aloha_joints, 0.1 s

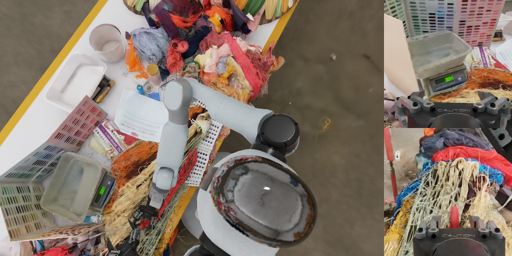R joints -169 -88 82 92 58 2 12, 234 318 75, -2 86 -52, 97 14 19, 54. L joints 134 -52 -71 -135 -46 16 10, 297 329 203, 78 -22 -58, -26 -96 2, 101. Camera 134 46 1265, 12 -19 -97, -85 -53 0
[2.338, -0.907, -1.235, -2.359, -0.811, 0.287, 0.183, 1.00, -2.942, -1.544, 1.439, 1.607, 1.005, 0.036, 0.209, 0.53]

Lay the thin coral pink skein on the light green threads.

[2.338, -0.907, -1.235, -2.359, -0.811, 0.287, 0.183, 1.00, -2.869, -1.446, 1.433, 1.742, 1.004, 0.028, 0.222, 0.54]
